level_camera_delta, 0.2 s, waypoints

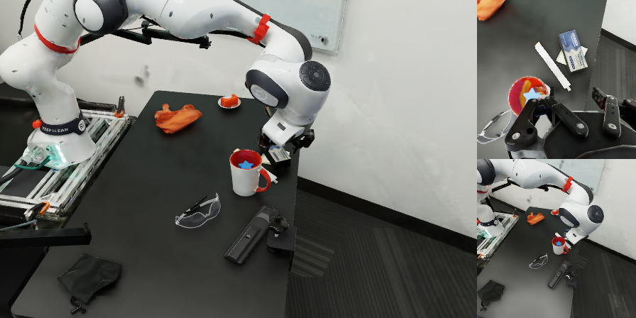R 114 688 894, -12 89 45, 99 10 6, 72. Camera 819, 0 63 78, 100 0 0

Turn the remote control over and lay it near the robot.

R486502451481518501499
